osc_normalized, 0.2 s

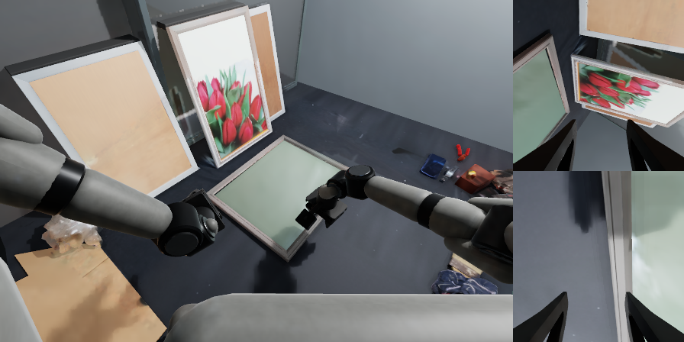R 501 -145 80, -2 -5 -100, 75 66 -5, 47. L 445 199 253, 87 25 -42, 28 44 85, 41. Base. Camera 64 60 750, 69 0 -72, 0 -100 0

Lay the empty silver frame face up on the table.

[0.000, 0.000, 0.000, 0.000, 0.000, 0.000, -0.06, 0.000, 0.000, 0.000, 0.000, 0.000, 0.000, 0.07, 0.034, -0.056, 0.023]
